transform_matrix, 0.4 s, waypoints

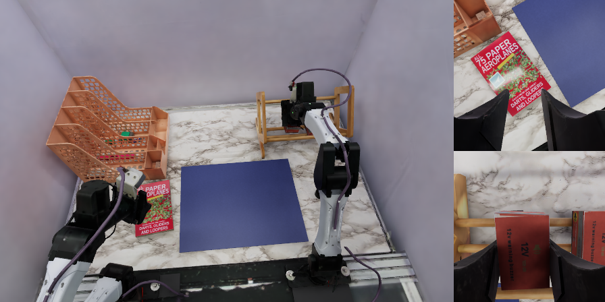R 565 -318 108, 67 2 -74, 3 -100 0, 55. L 205 227 201, 70 -40 -59, -49 -87 0, 42. Camera -127 -18 934, 56 -2 -83, -7 -100 -2
right matrix: 0.742 0.026 0.670 0.565 0.018 -1.000 0.019 -0.318 0.670 -0.002 -0.742 0.108; gripper: 0.055
left matrix: 0.514 -0.491 0.703 0.205 -0.285 -0.871 -0.400 0.227 0.809 0.005 -0.588 0.201; gripper: 0.042

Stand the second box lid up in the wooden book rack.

right matrix: 0.788 0.026 0.615 0.564 0.017 -1.000 0.021 -0.318 0.616 -0.006 -0.788 0.069; gripper: 0.045
left matrix: 0.513 -0.491 0.704 0.206 -0.285 -0.871 -0.400 0.227 0.810 0.004 -0.587 0.201
